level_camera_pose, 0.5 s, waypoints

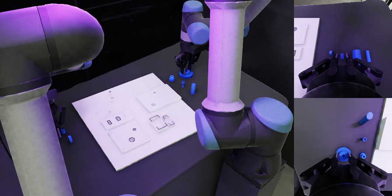R 174 804 1131, 0 100 0, -82 0 -57, 32. L -320 792 732, 25 88 -40, -85 0 -53, 24. Camera 835, 0 65 76, 100 0 0
R543701533500600500418500443032 L420698433525588460415500447024

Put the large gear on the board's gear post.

R543698533500600500418500443000
